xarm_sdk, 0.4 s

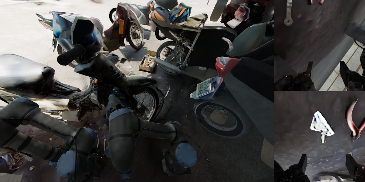R 235 133 86, 51 -2 -86, 4 100 0, 67. L 105 280 116, -37 -82 -44, 33 -55 77, 47. Camera -111 -40 1212, 66 -4 -75, -6 -100 0
right.set_servo_cartesian([235.4, 133.3, 85.9, -179.9, 30.7, 177.6])
right.set_gripper_position(647)
left.set_servo_cartesian([105.0, 279.9, 116.2, 119.6, 28.3, -9.2])
left.set_gripper_position(453)

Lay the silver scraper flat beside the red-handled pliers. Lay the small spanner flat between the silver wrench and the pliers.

right.set_servo_cartesian([235.4, 133.5, 86.0, -179.9, 30.8, 177.7])
right.set_gripper_position(642)
left.set_servo_cartesian([146.4, 326.2, 132.1, 137.5, 14.3, -4.1])
left.set_gripper_position(582)
